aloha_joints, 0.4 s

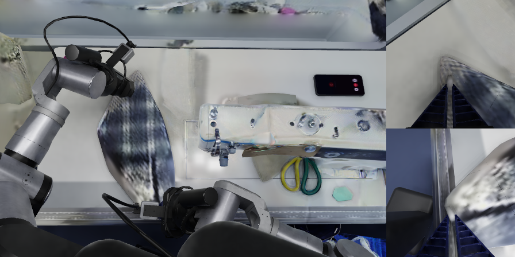R joints -41 -19 72 -102 -47 61 -116, 149 133 17, -17 55 -82, 95 30 0, 12. L joints -24 42 -7 -74 49 58 105, 478 359 24, 48 -14 -87, -28 -96 0, 9. Camera 134 54 927, 29 7 -95, 34 -94 3
[-0.413, 0.726, -0.127, -1.285, 0.856, 1.018, 1.834, 0.09, -0.724, -0.339, 1.265, -1.773, -0.816, 1.062, -2.024, 0.12]

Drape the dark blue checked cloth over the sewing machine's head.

[-0.399, 0.733, -0.125, -1.322, 0.844, 1.025, 1.812, 0.00, -0.730, -0.342, 1.259, -1.791, -0.818, 1.079, -2.013, 0.00]
